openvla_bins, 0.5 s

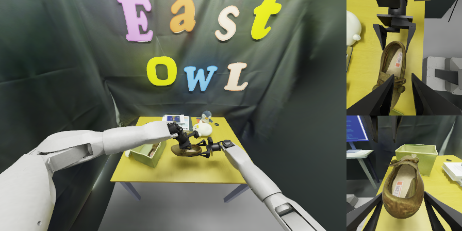R 193 260 743, -97 18 14, 0 -59 81, 77. L 109 212 662, 54 64 55, 8 61 -79, 34. Base. Camera 847, 0 -79 -61

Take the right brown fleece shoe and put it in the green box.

118 111 126 131 101 113 105 128 127 128 129 128 128 97 128 128 128
